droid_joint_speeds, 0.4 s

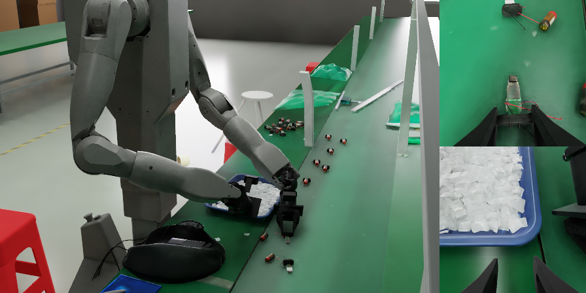R joints 1 -29 28 85 7 -2 55, 429 -90 69, 10 77 -63, 99 -13 0, 34. L joints 21 6 -38 -47 -6 -7 45, 558 -100 17, 17 -83 -54, -98 -20 0, 32. Torso joints -100. Base. Camera 811 -1599 876, -29 89 -34, 95 31 0

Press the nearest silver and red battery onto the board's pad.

[-0.04, -0.06, -0.20, -0.23, -0.12, 0.05, -0.05, 0.62, 0.00, 0.00, 0.00, 0.00, 0.00, 0.00, 0.00, 1.00, 0.000, 0.000, 0.000, 0.000]
